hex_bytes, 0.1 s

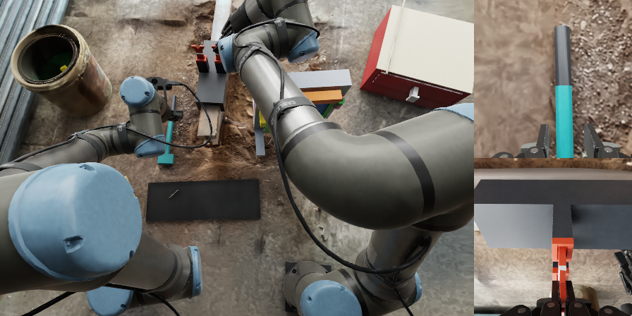R -85 629 529, -64 77 6, -8 1 -100, 6. L -282 812 382, -5 97 23, 100 6 -2, 36. Camera 831, -4 96 27, 100 4 0

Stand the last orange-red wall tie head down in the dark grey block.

800800800800800800FFF80080082C800800800968
